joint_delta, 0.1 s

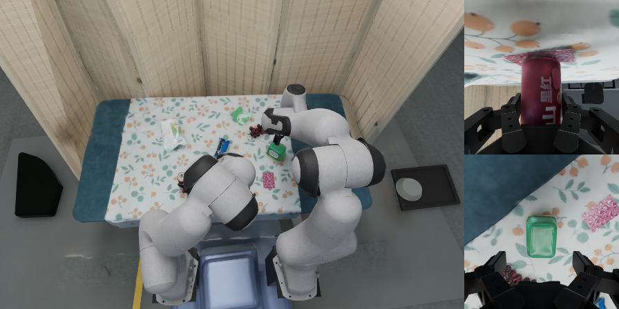R joints 7 7 -5 -132 1 139 84, 524 -237 163, 0 0 -100, -79 61 0, 85. L joints -80 32 39 -148 58 125 -28, 365 229 64, 34 87 -35, -93 36 1, 48. Camera -174 29 1264, 49 -2 -87, -3 -100 1

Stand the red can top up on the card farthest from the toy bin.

R500500500500500500500501 L500500500500500499501522
